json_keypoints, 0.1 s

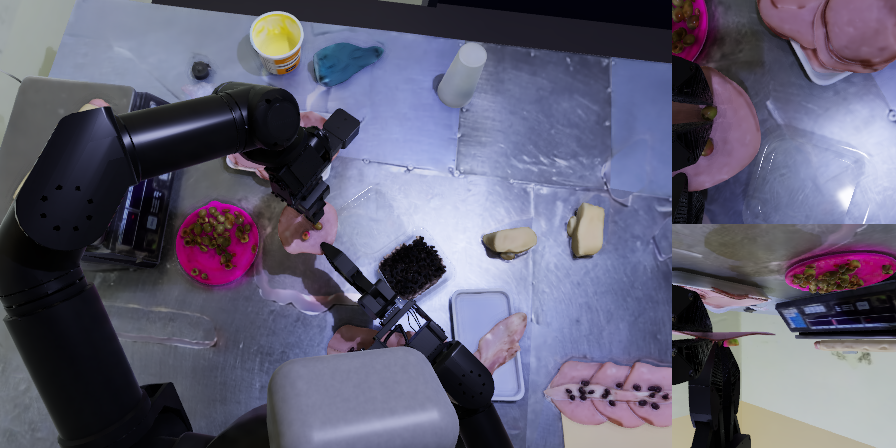R 356 69 108, 61 79 -1, 0 0 100, 4. L 415 116 126, 0 0 -100, -50 -87 0, 13. Camera 154 20 991, 28 4 -96, 14 -99 0
{"right": {"points": [282.7, -25.6, 108.9, 356.1, 69.2, 96.4, 356.2, 69.3, 120.2]}, "left": {"points": [414.1, 115.6, 245.7, 406.4, 101.5, 125.6, 423.0, 130.3, 125.8]}}

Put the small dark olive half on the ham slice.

{"right": {"points": [282.9, -25.8, 108.8, 356.3, 69.0, 98.2, 356.4, 69.1, 118.2]}, "left": {"points": [414.0, 115.9, 244.6, 403.5, 96.9, 124.6, 425.6, 135.0, 124.7]}}
